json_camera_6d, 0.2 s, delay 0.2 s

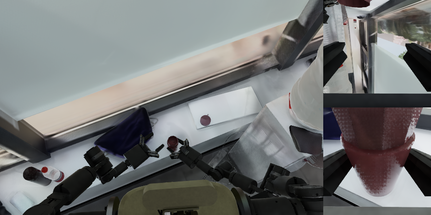R 68 219 1499, -60 -36 71, 72 -64 29, 67. L -18 173 1374, 76 -56 33, -65 -68 34, 76. Camera 1518, -2 -43 -90
{"right": {"position": [0.068, 0.219, 1.499], "rotation": [-0.350, -0.683, -0.641, 0.717, -0.636, 0.286], "gripper": 0.067}, "left": {"position": [-0.018, 0.173, 1.374], "rotation": [-0.033, 0.476, 0.879, -0.646, -0.681, 0.345], "gripper": 0.076}}

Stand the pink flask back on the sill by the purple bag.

{"right": {"position": [0.067, 0.220, 1.503], "rotation": [-0.346, -0.681, -0.645, 0.716, -0.636, 0.288], "gripper": 0.054}, "left": {"position": [-0.019, 0.174, 1.376], "rotation": [-0.035, 0.478, 0.877, -0.647, -0.681, 0.345], "gripper": 0.078}}
